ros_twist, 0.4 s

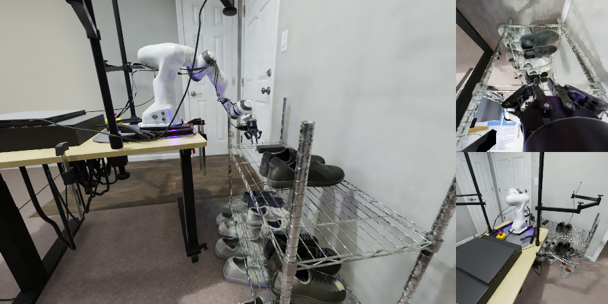R 581 48 -142, -15 -61 -78, 97 -23 0, 30. Camera -47 -1039 217, 34 88 -33, 93 -36 -1

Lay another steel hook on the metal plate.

twist: {linear: {x: -0.008, y: -0.033, z: -0.043}, angular: {x: 0.00, y: 0.01, z: 0.00}}
gripper: {position: 0.030}
